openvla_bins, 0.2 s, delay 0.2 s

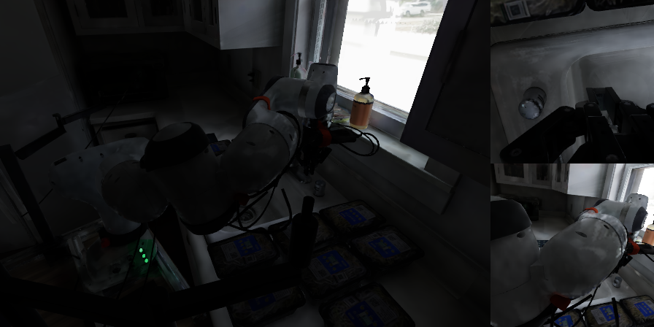R 216 25 903, 0 86 51, -97 13 -22, 16. Camera 673, 0 -85 -53

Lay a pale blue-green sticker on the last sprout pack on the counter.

144 143 118 128 125 126 1
